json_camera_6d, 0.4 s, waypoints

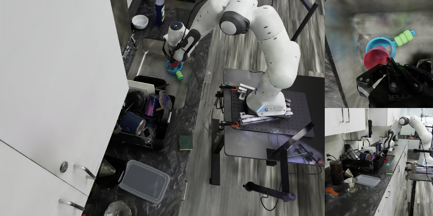R 74 -316 1593, 0 38 92, -23 90 -37, 5. Camera 1187, 0 -50 -86
{"arm": {"position": [0.074, -0.316, 1.593], "rotation": [0.973, 0.215, -0.085, -0.231, 0.899, -0.373], "gripper": 0.005}}

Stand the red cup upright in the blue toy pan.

{"arm": {"position": [0.071, -0.310, 1.606], "rotation": [0.973, 0.220, -0.076, -0.232, 0.897, -0.375], "gripper": 0.000}}
